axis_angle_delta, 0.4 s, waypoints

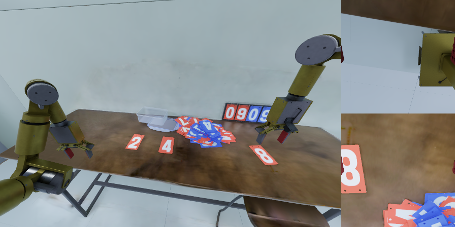R 410 -419 213, 0 0 -100, -3 100 0, 83. L 439 437 105, 0 0 -100, -1 -100 0, 83. Base. Head 0 30. Camera 54 2 575, 86 -1 -51, -1 -100 -1

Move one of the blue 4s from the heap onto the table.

right position: 0.0 0.0 -0.1; rotation: 0.02 0.98 0.20 0.2
left position: -0.1 -0.1 -0.1; rotation: -0.22 -0.59 0.78 0.5
base: 1.9 0.5 0.5
